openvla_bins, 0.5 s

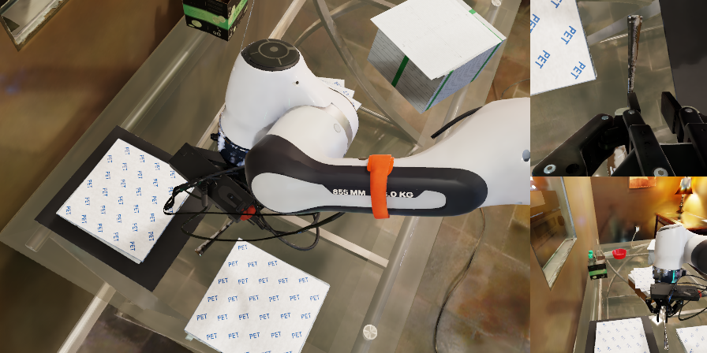R -67 54 812, -22 59 78, -76 -60 24, 27. Camera 801, 6 -45 -89

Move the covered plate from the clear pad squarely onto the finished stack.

83 127 107 152 139 37 79
